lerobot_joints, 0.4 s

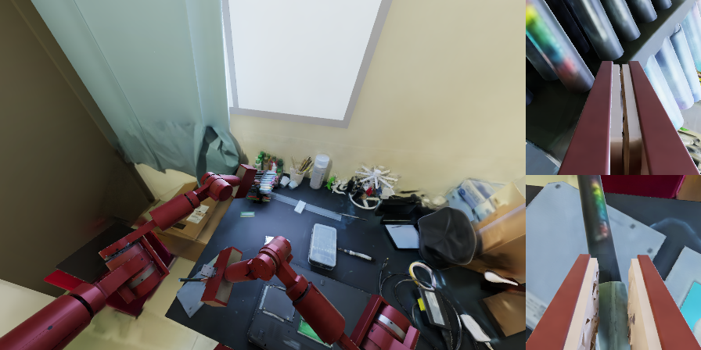R joints 133 -113 -129 -66 31 71 -32, 323 189 76, 14 67 -73, 98 -20 0, 9. L joints 21 101 -31 -38 -47 35 -89, 720 34 137, 59 -54 -59, 43 -41 80, 0. Base. Camera 128 0 707, 75 1 -66, 1 -100 0
{"right_j1.pos": 132.8, "right_j2.pos": -112.9, "right_j3.pos": -128.8, "right_j4.pos": -65.8, "right_j5.pos": 30.8, "right_j6.pos": 70.8, "right_j7.pos": -32.4, "right_grip.pos": 12, "left_j1.pos": 21.0, "left_j2.pos": 100.9, "left_j3.pos": -31.0, "left_j4.pos": -38.1, "left_j5.pos": -47.0, "left_j6.pos": 35.3, "left_j7.pos": -88.7, "left_grip.pos": 0, "forward.pos": 0.0, "left.pos": 0.0, "turn_left.pos": 0.0}

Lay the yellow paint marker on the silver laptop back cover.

{"right_j1.pos": 132.5, "right_j2.pos": -112.1, "right_j3.pos": -133.4, "right_j4.pos": -61.2, "right_j5.pos": 32.8, "right_j6.pos": 64.2, "right_j7.pos": -32.2, "right_grip.pos": 3, "left_j1.pos": 21.0, "left_j2.pos": 100.9, "left_j3.pos": -31.0, "left_j4.pos": -38.1, "left_j5.pos": -47.0, "left_j6.pos": 35.3, "left_j7.pos": -88.7, "left_grip.pos": 0, "forward.pos": -0.1, "left.pos": 0.0, "turn_left.pos": 0.0}
